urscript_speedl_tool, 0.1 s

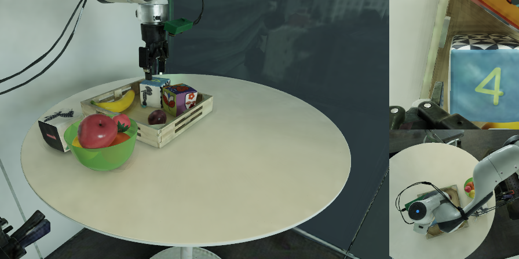R -122 267 830, 0 100 0, -34 0 -94, 88. Camera 368, 2 49 87, 100 -3 0

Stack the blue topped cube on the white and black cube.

speedl(in_tool([-0.001, 0.000, 0.047, 0.00, 0.00, 0.00]), a=5)
rq_move(0)
